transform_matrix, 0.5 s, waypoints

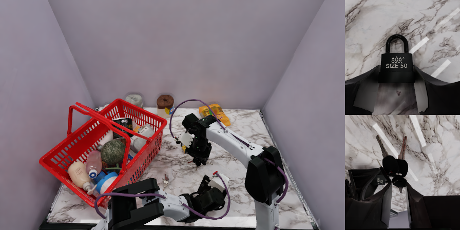R 329 -112 110, 7 1 -100, 90 -43 6, 25. L 224 -161 19, 69 -55 -46, -62 -78 0, 57. Camera -79 30 826, 70 1 -72, 2 -100 1
right matrix: 0.430 0.900 0.068 0.329 0.902 -0.432 0.010 -0.112 0.038 0.057 -0.998 0.110; gripper: 0.025
left matrix: 0.358 -0.625 0.694 0.224 -0.288 -0.781 -0.554 -0.161 0.888 -0.002 -0.459 0.019; gripper: 0.057

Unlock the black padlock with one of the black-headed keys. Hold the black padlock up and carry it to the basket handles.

right matrix: 0.253 0.907 0.338 0.331 0.954 -0.292 0.070 -0.106 0.162 0.304 -0.939 0.201; gripper: 0.012
left matrix: 0.459 -0.547 0.700 0.243 -0.080 -0.810 -0.581 -0.157 0.885 0.211 -0.416 0.045; gripper: 0.040
